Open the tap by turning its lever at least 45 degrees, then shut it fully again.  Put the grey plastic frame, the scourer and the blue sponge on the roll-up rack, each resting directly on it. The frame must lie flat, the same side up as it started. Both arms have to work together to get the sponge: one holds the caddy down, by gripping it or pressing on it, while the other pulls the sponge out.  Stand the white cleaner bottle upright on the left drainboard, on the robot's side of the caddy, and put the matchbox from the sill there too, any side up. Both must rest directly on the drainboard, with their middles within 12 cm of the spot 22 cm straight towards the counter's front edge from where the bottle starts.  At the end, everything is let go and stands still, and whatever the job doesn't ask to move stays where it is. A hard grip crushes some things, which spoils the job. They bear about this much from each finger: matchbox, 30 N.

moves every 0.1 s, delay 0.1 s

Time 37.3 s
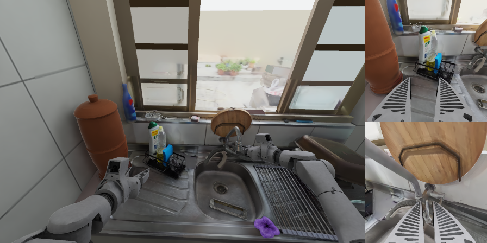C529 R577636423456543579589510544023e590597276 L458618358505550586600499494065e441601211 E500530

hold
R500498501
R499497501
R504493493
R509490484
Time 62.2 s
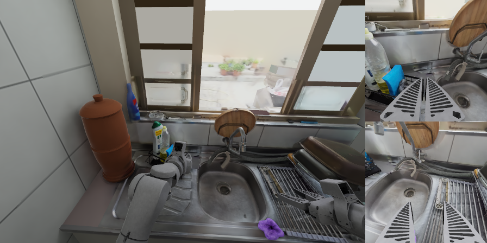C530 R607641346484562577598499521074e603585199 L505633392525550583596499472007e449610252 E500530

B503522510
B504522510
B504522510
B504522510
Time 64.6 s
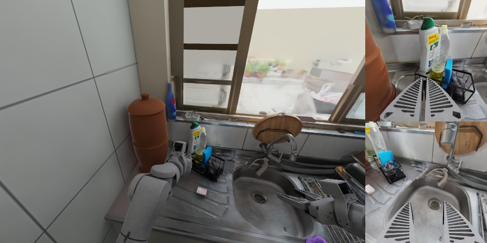C530 R606641345484562577598499521074e603586198 L504633390524550583596499472007e448611250 E500530

B500522510
B500522510
B500522510
B499517507
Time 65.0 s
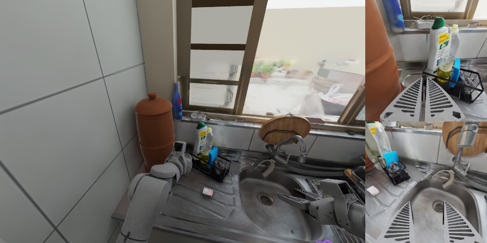C529 R604640341484562577598499521074e600585194 L503632388525550583596499471007e446610248 E500530

B499513505
B499508502
B499505501
hold
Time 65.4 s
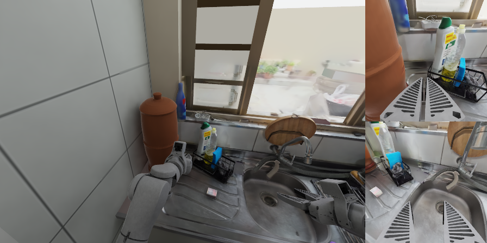C530 R604643350484562577598499522074e601588203 L503635395524550583596499472007e447613255 E500530

hold
hold
R493498506500498500518 L504503507
R486496513499496500518 L508506514500501500500
R473492525498493499510 L511507521501502500500
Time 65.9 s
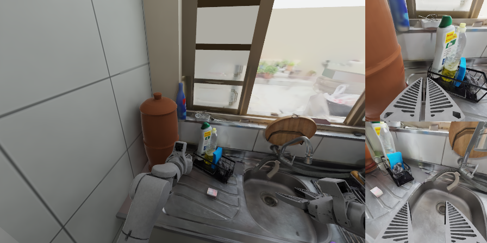C530 R603643351482562576597499523086e603588205 L504636397525551583596499472007e447612257 E500530

R465488535498491499500 L513508524
R459483543499489499500 L513509525500502499500
R458481547499488498500 L513508526500503499500
R458479550499488497500 L512507526
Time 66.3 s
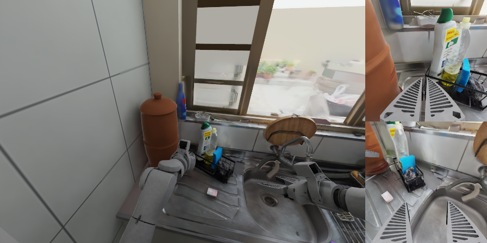C530 R587640363472565571593500537092e610589222 L508641405527551582595499469007e448611264 E500530

R460477551499488497500 L512507526500502500500
R462475552499488497500 L512508524e498491525
R463473553500488498500 L511507523501502499500
R464472557501487498500 L507507518
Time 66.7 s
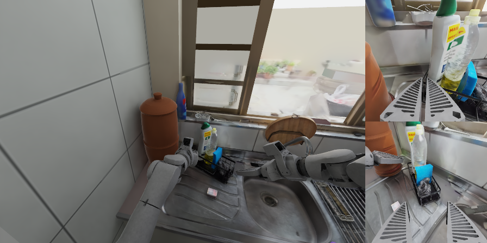C531 R566638369462570561585500553092e614588240 L512646405530551581594499466007e447609263 E500530

R465473560501486498500 L505506513
R480479560502484498500 L505506509
R488485558503481499500 L505507508
R496489545503486500500 L504508507
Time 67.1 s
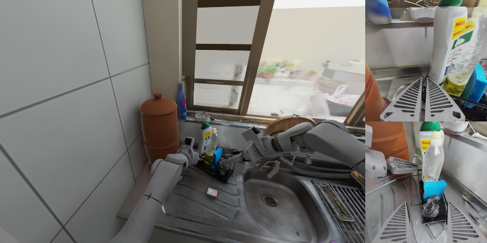C531 R553639386451574546569501572092e612582266 L514649410530550581594500466007e447607268 E500530

R497488532503491501500 L504508507
R498494516502496501500 L503504504e497497507
R498496507 L501500502e496498505
R498499502 L498499502
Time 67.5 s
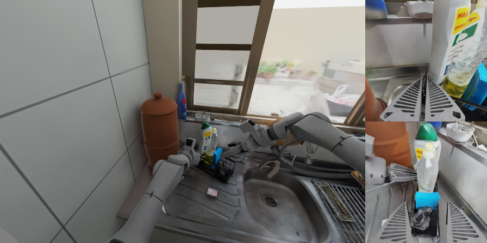C530 R553635405445572542561500579092e609578288 L517651421530550581594499465007e449605279 E500530

L499499501
hold
hold
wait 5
L500501501
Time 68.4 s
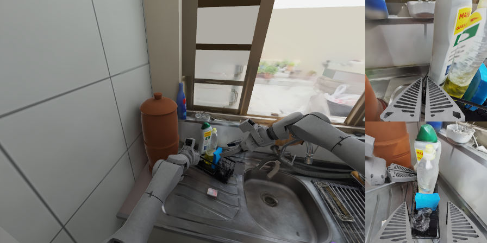C530 R553635406445572542561500580092e608578288 L516650421530550581594499466007e448605280 E500530

L500503501
L500504500
L500503499
L499503499
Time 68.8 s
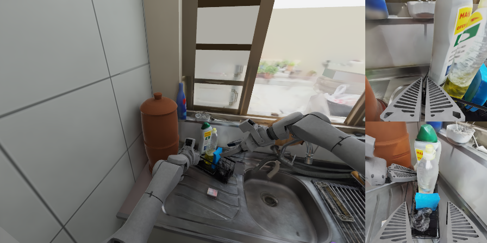C530 R553635406445572542561500580092e608578288 L516651422530550581594499466007e448605280 E500530

L499504499
L499505499
L500506499
L500506499
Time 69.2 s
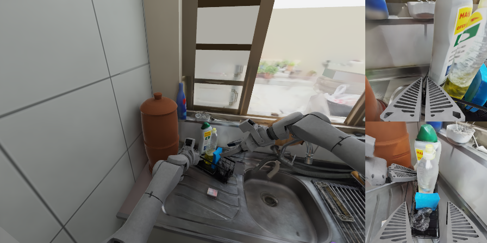C530 R553635406445572542561500580092e608578288 L516651422530549582594499466007e448605280 E500530

L499505498
L499505498
L500505498
L500505498
L499505498
L499505498
R497506504 L500505498
R493512507500502500500 L499506498
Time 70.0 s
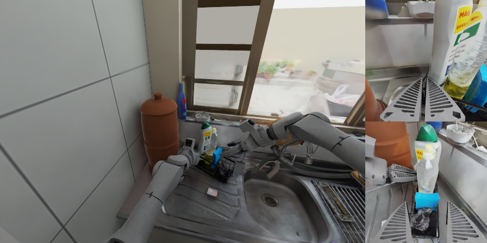C530 R553636406445572542561499580092e608578288 L516651422530549582594499466007e448605280 E500530

R487516510 L499505498
R485520509 L499505498
R486517508 L499505498
R488510508 L499505498
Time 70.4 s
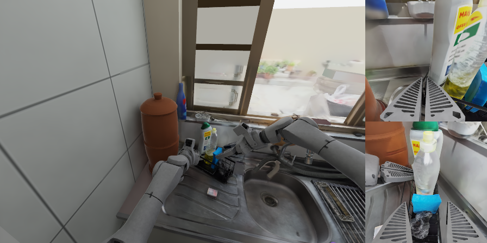C531 R547644400446572543562499578092e602582281 L515652413531549582594499465007e447606270 E500530

R491508506 L499506498
R493507506 L499506498
R496504503500500500495 L499505498
R498501501500500500495 L499505498
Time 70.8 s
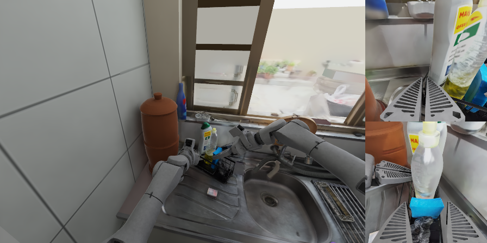C531 R544647402446572543562499578090e599583283 L515652413531549582594499466007e447606270 E500530

R499500500500500500492 L499506498
R499500500500500500492 L499506498
R500500500500500500492 L499506498
R500500500500500500492 L499506498
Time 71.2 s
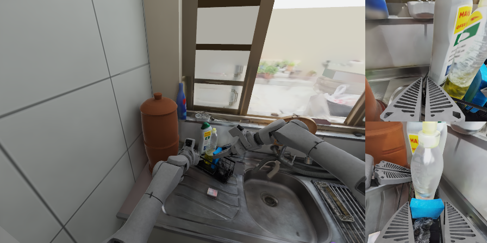C531 R544647403446572544562499578078e598584283 L515652413531549582594499466007e447606270 E500530

R500500500500500500492 L499505498
R500500500500500500492 L499505498
R500500500500500500492 L499505498
R500501500500500500495 L499505498
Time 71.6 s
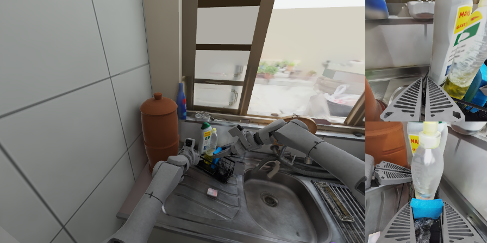C531 R544647402446572544562499578071e598584283 L515652413531549582594499466007e447606270 E500530

R500501500500500500495 L499505498
R500501500500500500506 L499505498
L499506498
L499506498
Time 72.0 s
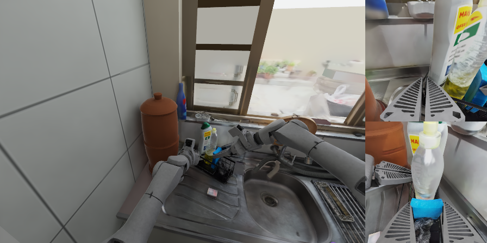C531 R544647403446572544562499578070e598583283 L515652413531549582594499466007e447606270 E500530

L499505498
L499505498
L499505498
L499505498
L499505498
R500491499 L499505498
R500481499 L499505498
R501469498 L499505498
R500460498 L499505498
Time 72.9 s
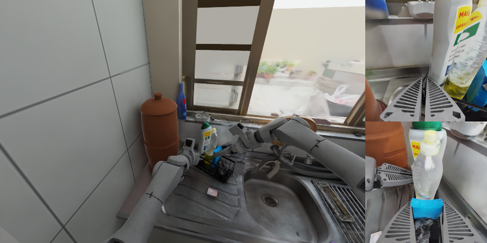C531 R544643402446572544562499578070e600582283 L515652413531549582594499466007e447606270 E500530

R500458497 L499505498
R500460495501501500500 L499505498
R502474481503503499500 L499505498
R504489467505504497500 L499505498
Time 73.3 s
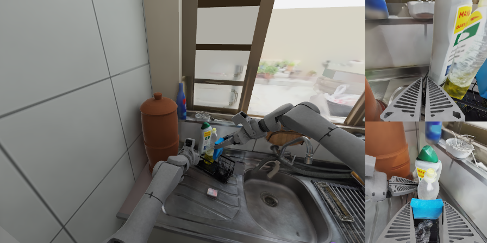C531 R544626401447571547563497577068e604579281 L515652413531549582594499466007e447606270 E500530

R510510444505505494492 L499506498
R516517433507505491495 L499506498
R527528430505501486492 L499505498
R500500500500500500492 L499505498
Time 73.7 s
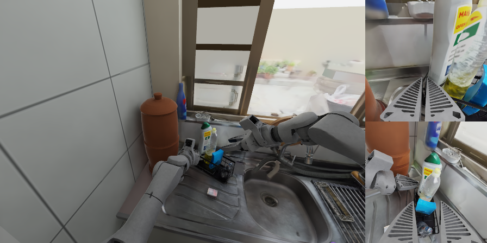C531 R551621385458567561568479570056e614582263 L515652413531549582594499465007e447606270 E500530

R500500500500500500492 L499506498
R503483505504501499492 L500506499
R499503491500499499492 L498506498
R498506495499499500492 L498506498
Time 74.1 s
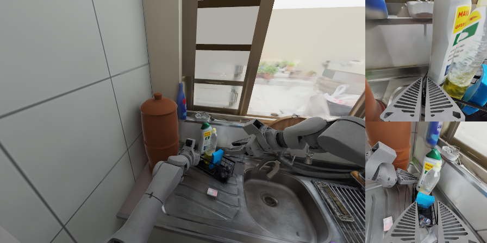C530 R553621383460567563568476569042e617581257 L516652413531549582594499465006e447606270 E500530

R499503498499500500492 L499506498
R499501499499500500492 L499506498
R498501499499500500492 L498506498
R497501499500499501492 L498506498
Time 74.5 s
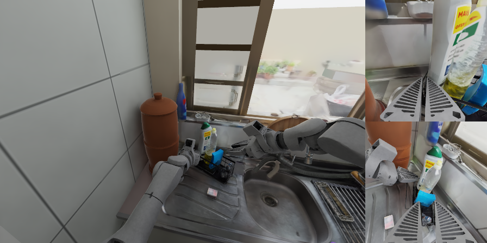C530 R553622382461568562568476569028e617581256 L516652413531549582594499465006e447606270 E500530

R499501500500500501492 L499506498
R501502499499500500492 L499506498
R501502500499500500492 L498506498
R500500501500500500493 L498506498
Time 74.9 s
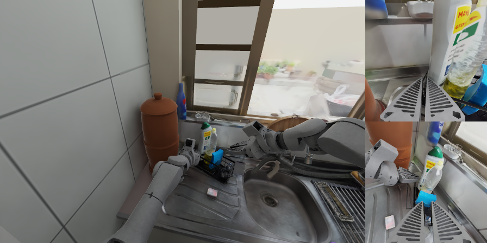C530 R553622382460568562568477569014e617581256 L516652413531549582594499465006e447606270 E500530

R500500500500500500495 L499506498
R499500500500500500495 L499506498
R500501500500500500495 L498506498
L498506498
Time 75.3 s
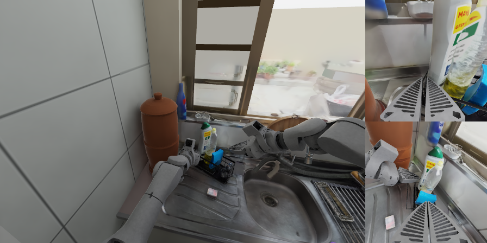C530 R553622382460568562568477570000e617581257 L516652413531549582594499465006e447606270 E500530

L499507498
L499507498
R499508504497503502540 L498506498
R497516508494506505540 L498506498
R495520512492508507540 L499507498
R494521514492509508540 L499507498
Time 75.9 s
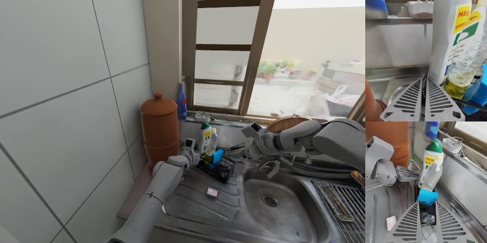C530 R552628383461570560573484567040e614584259 L516652413531549582594499465006e447606270 E500530

R493523516492509508540 L498506498
R491525516491509508530 L498506498
R490519516495506505514 L499507498
R489514514499502502505e492501512 L499507498
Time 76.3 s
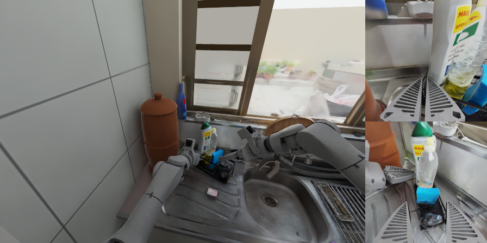C530 R551637387461573557581498559087e606590266 L516652413531549582594499465006e447606270 E500530

R495507509e500497506 L498506498
R502498507 L498506498
R502498504 L499506498
R500499502 L499506498
